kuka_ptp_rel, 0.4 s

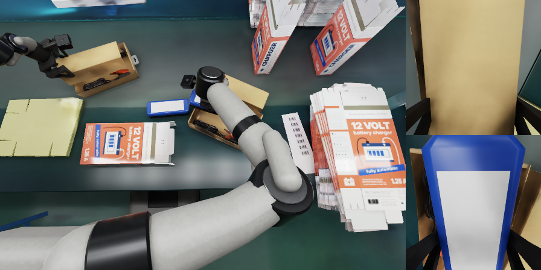R joints -55 65 -61 -104 2 44 -64, 434 -314 142, -1 0 -100, 95 -32 -1, 64. L joints -52 38 -44 -74 -3 34 -65, 583 234 151, 17 -23 -96, -93 -35 -8, 79. Camera 130 -278 788, 26 0 -96, -1 -100 -1

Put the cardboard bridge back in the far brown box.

R: PTP_REL {A1 0.95, A2 4.25, A3 -0.05, A4 -1.56, A5 2.69, A6 0.30, A7 2.42}
R: GRIP(51.8)
L: PTP_REL {A1 -0.16, A2 -5.11, A3 2.74, A4 8.11, A5 -3.91, A6 -2.29, A7 -0.86}
L: GRIP(69.3)
